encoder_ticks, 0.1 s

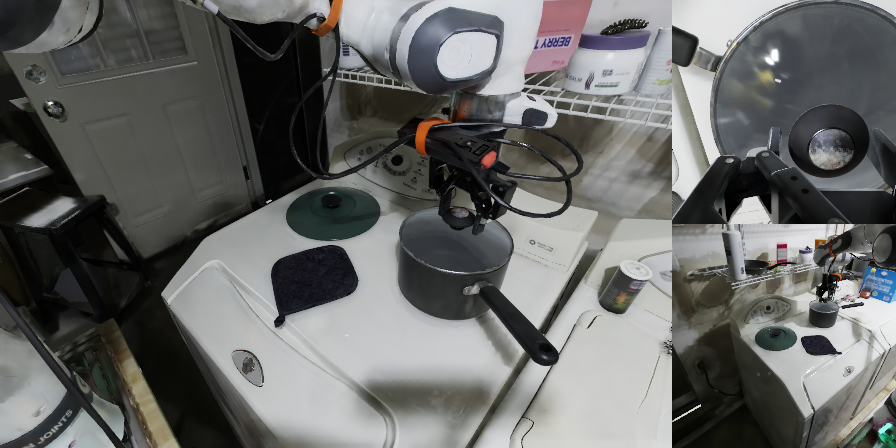R joints -10 24 -15 -92 6 115 -16, 623 -251 154, -1 1 -100, 14 99 0, 63. Camera 162 -469 500, 53 62 -58, 73 -68 -6
1940,2325,1879,1004,2115,3360,1863,63

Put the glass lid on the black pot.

1940,2325,1879,1001,2115,3362,1863,84
